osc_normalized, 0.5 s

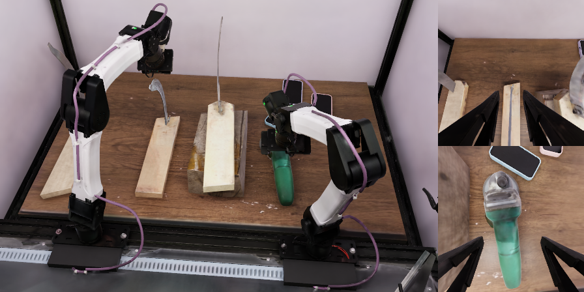R 280 -219 108, 45 -9 -89, -2 -100 9, 88. L 464 175 247, 62 1 -79, 2 -100 1, 35. Camera -668 -92 1045, 71 5 -70, 8 -100 0

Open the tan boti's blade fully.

[-0.008, -0.088, -0.037, 0.003, 0.037, 0.016, -1.00, 0.001, 0.000, -0.003, 0.000, 0.000, 0.000, 0.17]
